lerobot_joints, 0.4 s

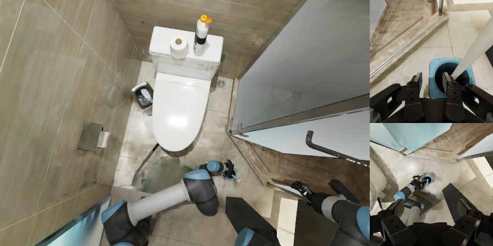R joints -205 -116 116 -90 -90 19, 335 -361 900, 0 0 -100, -69 -72 0, 85. L joints -244 6 76 -206 -112 29, 335 -259 206, -11 -64 -76, -98 18 0, 35. Camera 496 121 1642, 12 1 -99, 8 -100 0
{"right_j1.pos": -205.1, "right_j2.pos": -115.8, "right_j3.pos": 116.0, "right_j4.pos": -90.2, "right_j5.pos": -90.1, "right_j6.pos": 18.5, "right_grip.pos": 100, "left_j1.pos": -244.4, "left_j2.pos": 5.8, "left_j3.pos": 75.8, "left_j4.pos": -206.2, "left_j5.pos": -112.1, "left_j6.pos": 29.0, "left_grip.pos": 41}

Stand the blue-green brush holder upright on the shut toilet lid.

{"right_j1.pos": -205.1, "right_j2.pos": -115.8, "right_j3.pos": 116.0, "right_j4.pos": -90.2, "right_j5.pos": -90.1, "right_j6.pos": 18.5, "right_grip.pos": 100, "left_j1.pos": -245.2, "left_j2.pos": 9.1, "left_j3.pos": 71.1, "left_j4.pos": -204.5, "left_j5.pos": -111.7, "left_j6.pos": 28.3, "left_grip.pos": 41}
